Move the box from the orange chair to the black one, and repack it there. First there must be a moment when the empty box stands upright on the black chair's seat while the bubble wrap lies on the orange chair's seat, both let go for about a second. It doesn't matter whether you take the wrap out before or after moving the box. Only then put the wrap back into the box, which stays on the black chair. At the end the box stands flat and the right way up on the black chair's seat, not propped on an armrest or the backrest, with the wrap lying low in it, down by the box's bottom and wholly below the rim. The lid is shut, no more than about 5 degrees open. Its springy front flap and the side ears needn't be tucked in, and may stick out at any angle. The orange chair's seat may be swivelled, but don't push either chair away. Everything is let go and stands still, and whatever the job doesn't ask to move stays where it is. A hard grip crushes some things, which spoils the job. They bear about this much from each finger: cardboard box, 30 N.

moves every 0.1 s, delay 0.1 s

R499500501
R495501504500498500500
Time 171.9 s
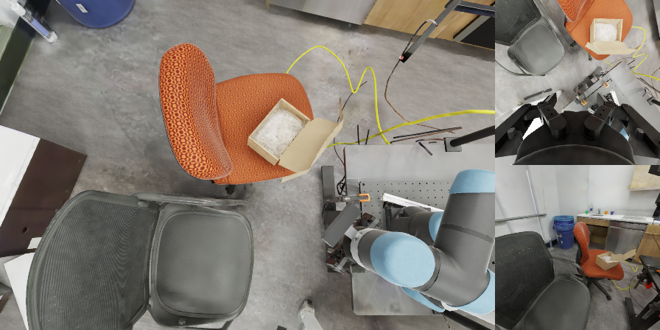C581 R565692234499600501565500576085

R490503509500496500500
R483506515500493500500
R478509520500492499500
R473511525500490499500
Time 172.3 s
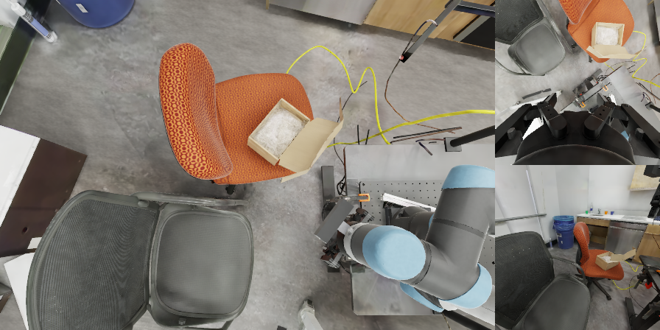C581 R561693238499600501560500580085

R470514530500488499500
R466517536500486500500
R464521541500484500500
R462524545500483499500
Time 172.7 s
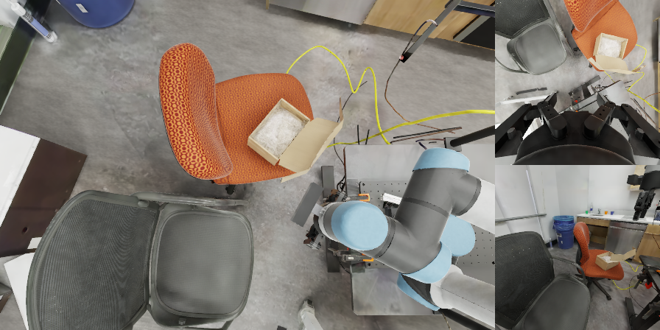C581 R550698249499600502547499588085

R462528550500482499500
R463533554499481499500
R465538559499480499500
R467543561499479499500
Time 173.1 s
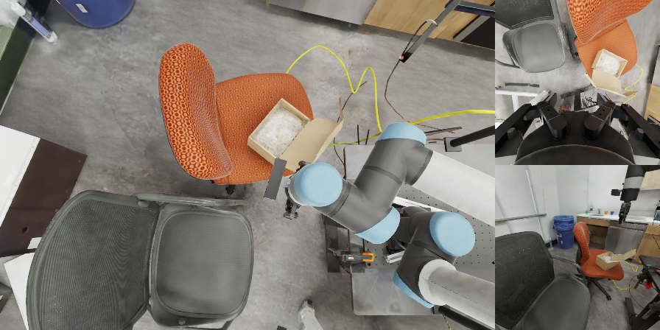C581 R536708266499600501526499597085

R469547564500479499500
R473552566500478499500
R477556567500478499500
R482560568499478499500
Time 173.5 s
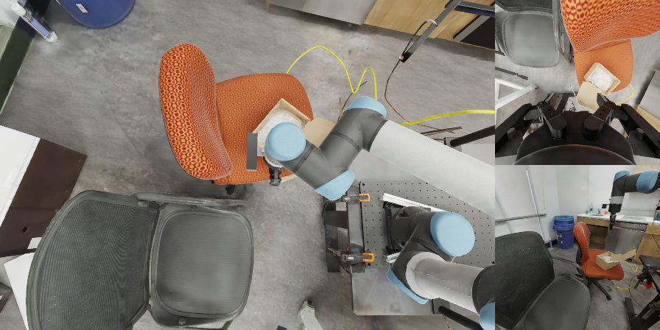C581 R524724289500600501499499600085

R486563567499478500500
R491565566499478500500
R496567563500478500500
R502568560500479499500
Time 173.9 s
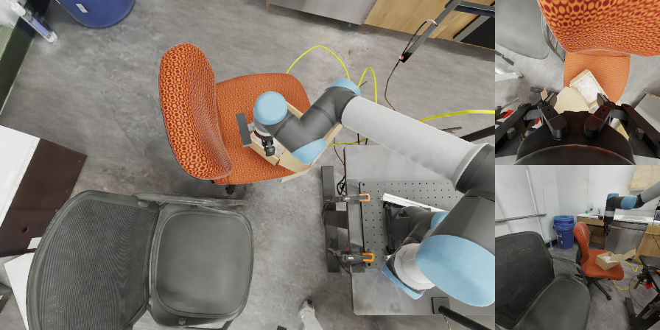C581 R519746313499600501472499596085

R506569556500479499500
R510568552499480499500
R512567548499481499500
R515565543499482499500
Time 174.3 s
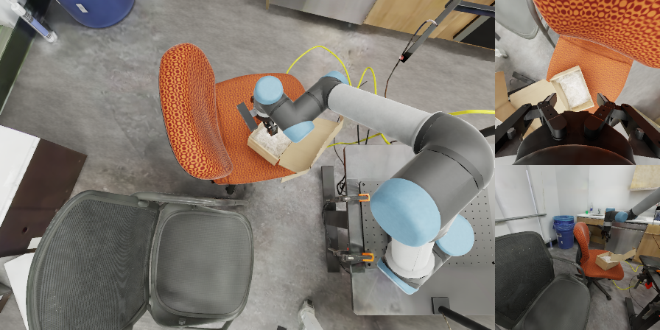C581 R520770333500600501448499585085

R516562538500483500500
R518557533500485500500
R517552528499487500500
R517546522499488499500
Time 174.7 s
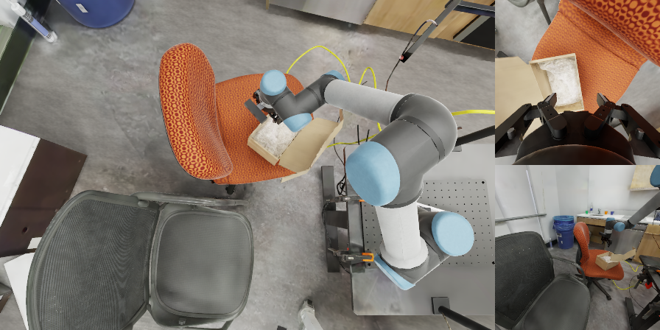C581 R525791347499600501431499573085

R515540518499490499500
R513532513500492499500
R510524510499495500500
R507516505499496500500
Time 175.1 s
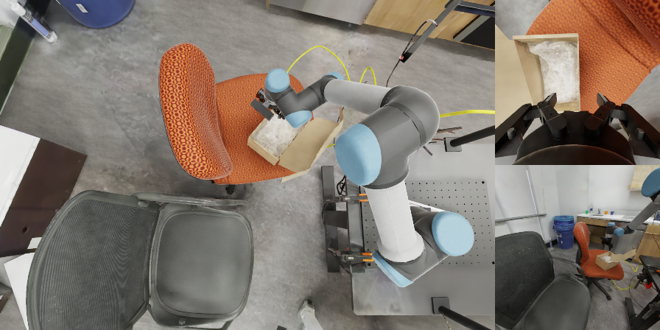C581 R530804354500600500423500564085

R504509502
R502504499
R502502499
R502502499
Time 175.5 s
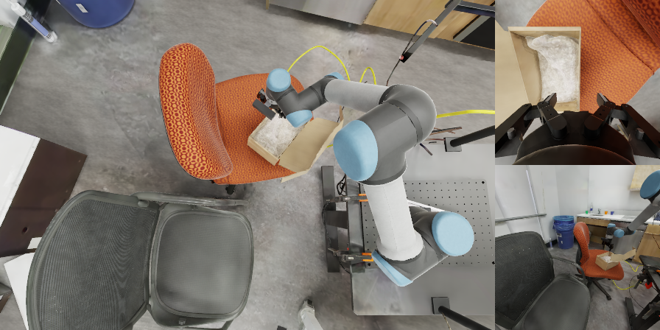C581 R531806355500600500422500562085

R502502499
R502502499
R502502499
R502502499
R501502499
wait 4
R497505498500500500460
R494510496500500500460
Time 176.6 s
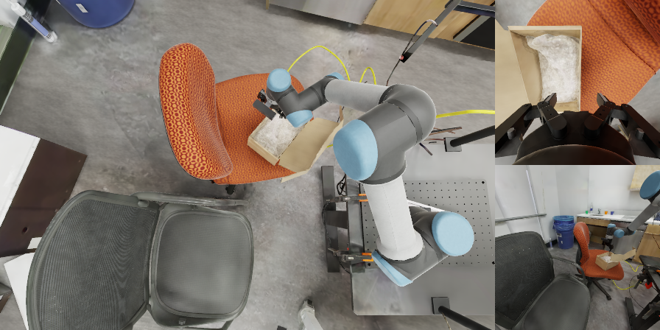C581 R531807355500600499422500562085

R492514494500500500460
R491513494501500500460
R493508496501500500463
R493508497501500500472
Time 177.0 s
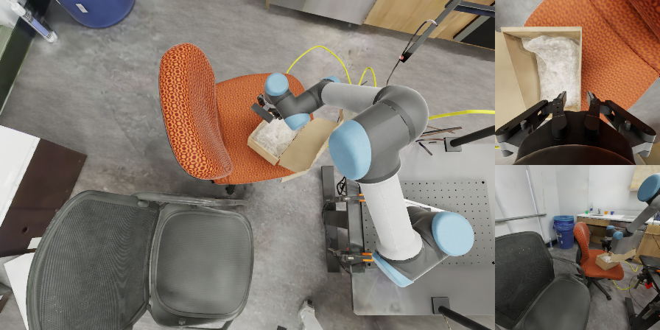C581 R529811353500600500422501562039

R493510498500500500483
R491513497
R492512497
R492510497
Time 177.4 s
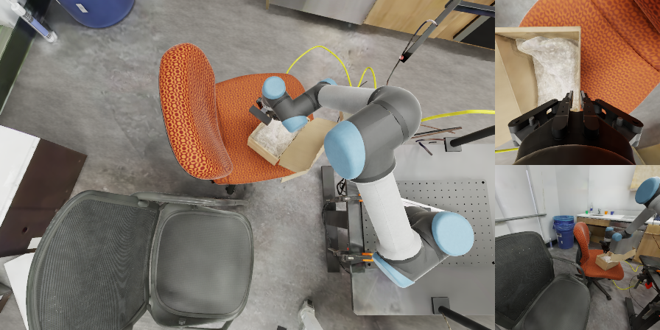C581 R528815352501600500422501562017

R493509497
R493508498
R494507498
R494506499
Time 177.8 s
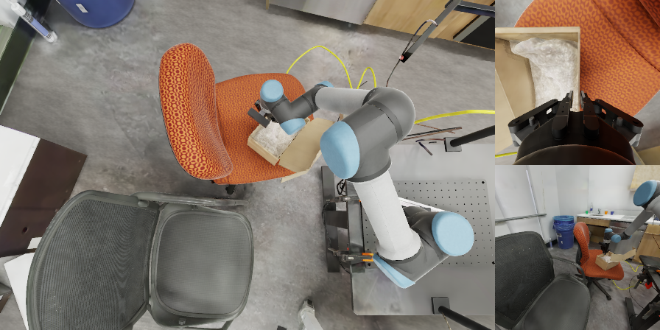C581 R526819351501600499422501562017

R494505498
R495505499
R496505499
R496505500
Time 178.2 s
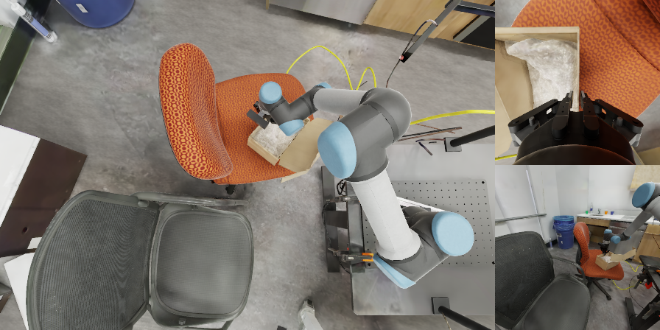C581 R525821350501600499422501562017

R496504500
R496503500
R496503499
R496503499
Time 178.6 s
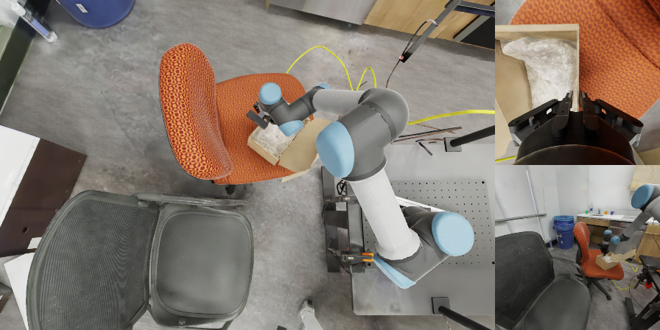C581 R525823350501600499422501562017

R496502500
R497502500
R497501500
R497502500
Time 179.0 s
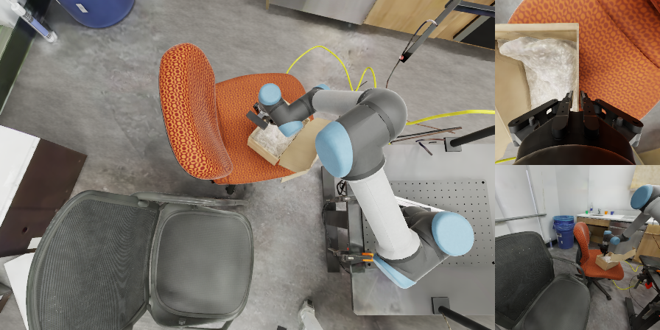C581 R525824350501600500422501562017

R497502499
R496502499
R496502499
R497502500
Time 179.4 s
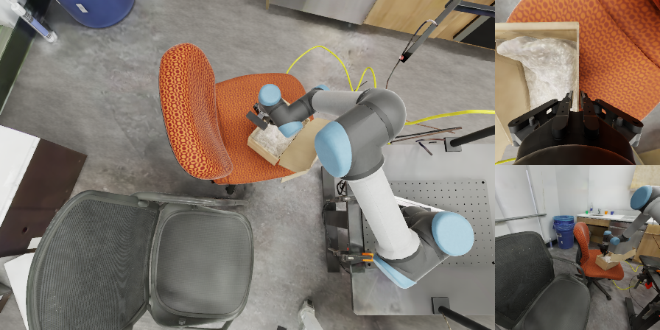C581 R525825350501600500422501562017

R497502500
R497502500
R497502500
R497501500
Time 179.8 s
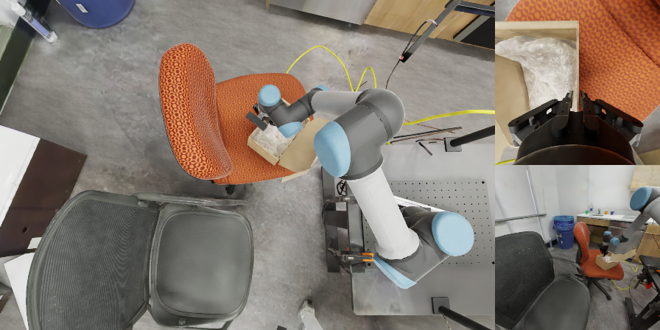C581 R525826349501600500422501562017

R497499500
R497499500500499501488
R497499500500499501488
R497499500500499500488
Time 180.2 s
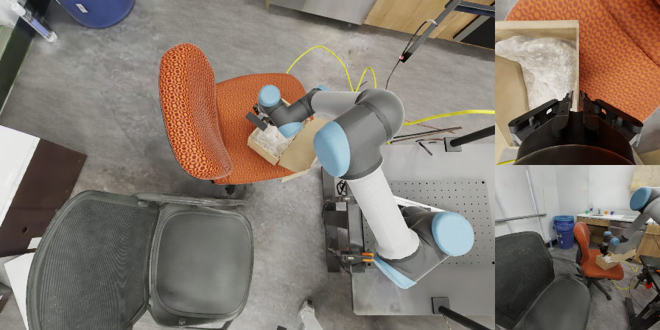C581 R524826349500600499422501562011

hold
hold
hold
hold
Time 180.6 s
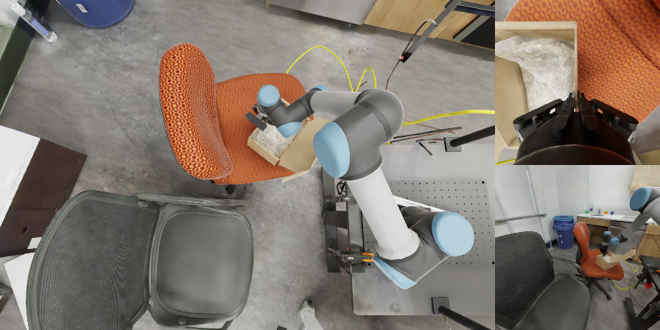C581 R524826349501600500421501562005

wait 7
R501497500
R501494500
R500484500
R500475501
R498462496
R497455491
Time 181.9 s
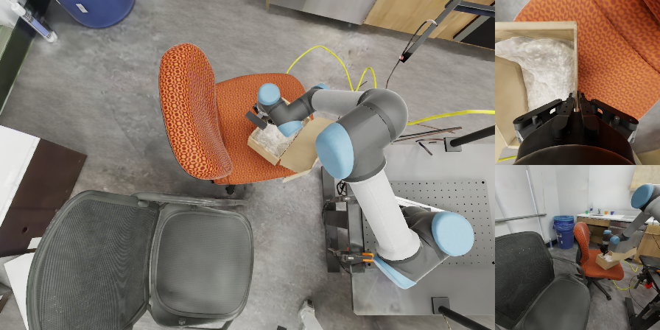C581 R524821349501600499421501562005

R494447479
R492445471
R489443464
R489443464
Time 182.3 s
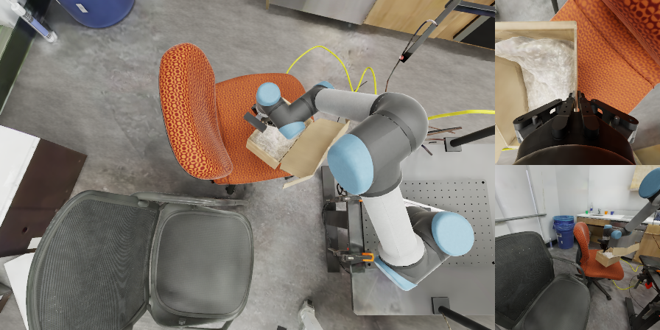C581 R522804341501600499421501562005

R489442463
R490442462
R490442462
R490443462
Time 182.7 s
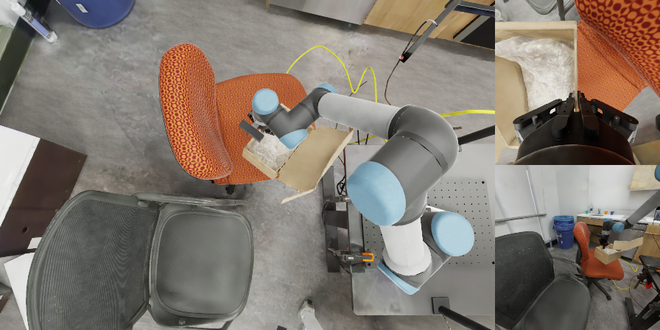C581 R519785328501600499421501562005

R490443462
R490443462
R490443462
R490443462
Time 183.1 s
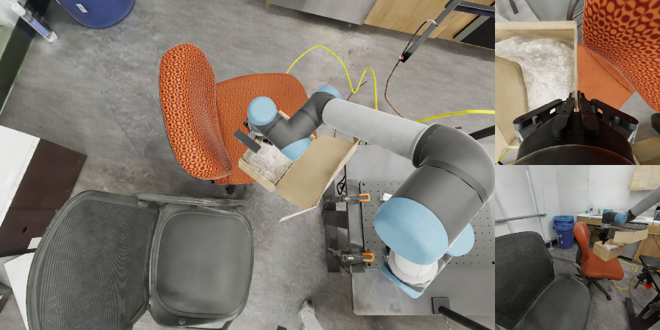C581 R516766314501600499421501562005

R490443461
R490442462
R490443463
R490445464
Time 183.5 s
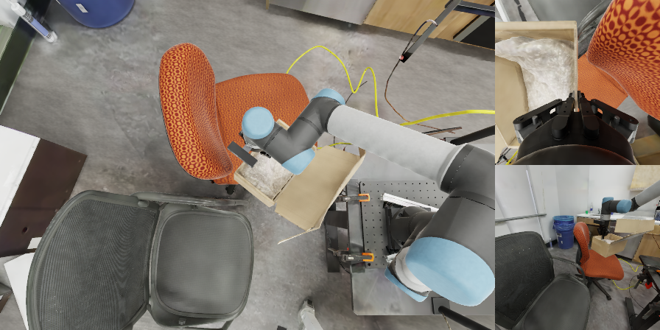C581 R513747300501600499421502562005

R490451469
R491456472
R493465479
R495471483
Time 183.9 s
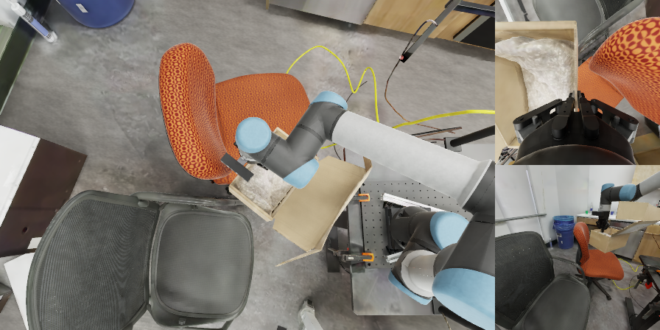C581 R510731289501600499421502562005

R497483491
R498490496
R499495499
R499495499
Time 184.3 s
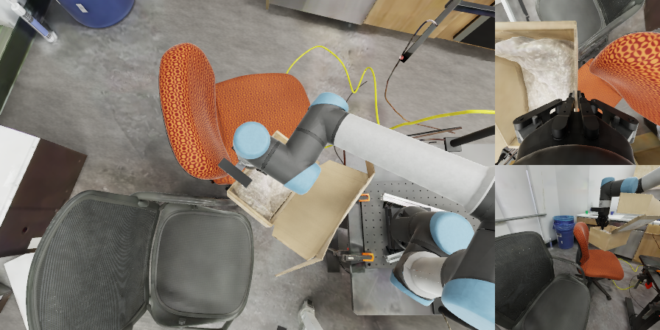C581 R509727286501600499421502562005

R499495499
R499497500
hold
hold
